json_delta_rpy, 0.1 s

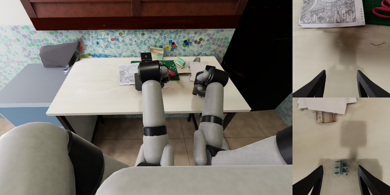R 591 -228 31, 53 -21 -82, -36 -93 0, 51. L 557 57 123, 67 7 -74, 10 -99 0, 45. Base. Camera 62 60 542, 70 0 -71, -1 -100 -1

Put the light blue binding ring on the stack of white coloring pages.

{"right": {"position": {"x": -1.1, "y": -5.1, "z": -3.1}, "rotation": {"roll": -1.0, "pitch": 0.7, "yaw": -1.0}, "grip": 0.58}}
